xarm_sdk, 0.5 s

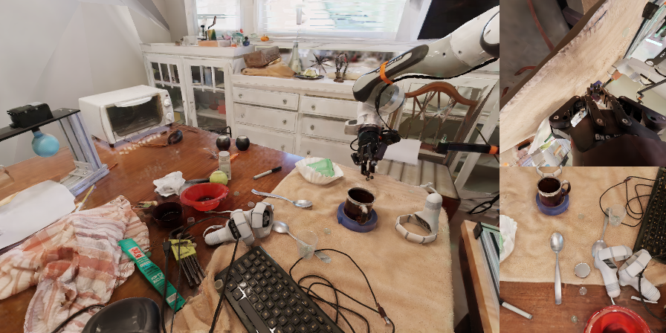R 405 -286 58, -22 82 -53, -70 24 68, 24. Camera 381 537 512, 45 -73 -52, -85 -52 -1
arm.set_servo_cartesian([404.9, -285.7, 58.2, 128.0, 31.0, -142.8])
arm.set_gripper_position(247)

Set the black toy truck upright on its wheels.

arm.set_servo_cartesian([407.8, -289.8, 50.2, 169.1, 58.1, -92.2])
arm.set_gripper_position(0)
